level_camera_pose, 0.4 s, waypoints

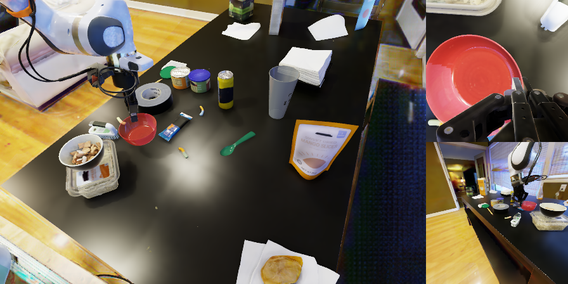R -294 526 594, -6 96 -26, -45 21 87, 4. Camera 614, -4 74 67, 100 5 0
R426632399494596474455521587004

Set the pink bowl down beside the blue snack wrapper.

R424640403494596472456523587000
